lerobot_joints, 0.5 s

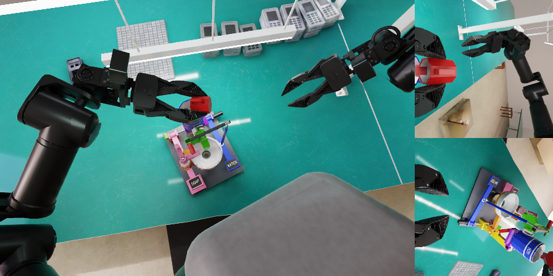R joints -66 -69 79 -80 -30 -39 71, 414 -246 221, -8 73 -68, 83 43 37, 32. L joints -42 45 -37 -105 40 23 -73, 395 12 334, -25 -92 -29, -96 27 -2, 38. Camera 168 51 861, 27 -6 -96, -21 -98 0
{"right_j1.pos": -65.7, "right_j2.pos": -68.9, "right_j3.pos": 79.2, "right_j4.pos": -79.8, "right_j5.pos": -30.1, "right_j6.pos": -39.2, "right_j7.pos": 71.1, "right_grip.pos": 34, "left_j1.pos": -41.8, "left_j2.pos": 44.7, "left_j3.pos": -36.8, "left_j4.pos": -104.9, "left_j5.pos": 39.8, "left_j6.pos": 22.8, "left_j7.pos": -72.9, "left_grip.pos": 41}

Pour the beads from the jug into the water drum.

{"right_j1.pos": -65.7, "right_j2.pos": -68.9, "right_j3.pos": 79.2, "right_j4.pos": -79.8, "right_j5.pos": -30.1, "right_j6.pos": -39.2, "right_j7.pos": 71.1, "right_grip.pos": 34, "left_j1.pos": -35.0, "left_j2.pos": 41.3, "left_j3.pos": -33.5, "left_j4.pos": -96.8, "left_j5.pos": 44.7, "left_j6.pos": 12.1, "left_j7.pos": -76.4, "left_grip.pos": 0}
